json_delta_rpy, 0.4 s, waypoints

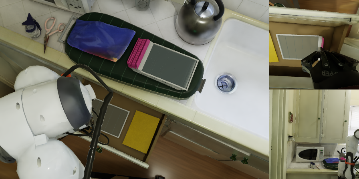R 373 187 -136, 0 0 -100, 23 97 0, 3. Camera 171 -82 997, 28 3 -96, 12 -99 0

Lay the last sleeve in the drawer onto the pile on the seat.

{"arm": {"position": {"x": -8.7, "y": -38.1, "z": 87.9}, "rotation": {"roll": -0.1, "pitch": 0.2, "yaw": 0.0}, "grip": 0.00}}
